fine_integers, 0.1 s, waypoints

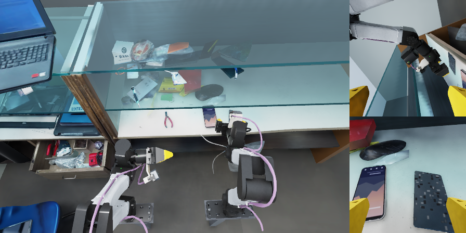R 387 -274 79, 91 -11 -40, -12 -99 -2, 91. L 179 28 189, 0 -100 -1, 36 0 -93, 92. Camera -132 -1 956, 54 0 -84, -4 -100 -3
38706,-27358,7890,25811,-1759,16862,9140,17855,2778,18902,3797,20247,-20146,9248

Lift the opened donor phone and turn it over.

38305,-28767,6716,26599,-1765,15658,9290,17888,2771,18939,3770,20239,-20106,9262
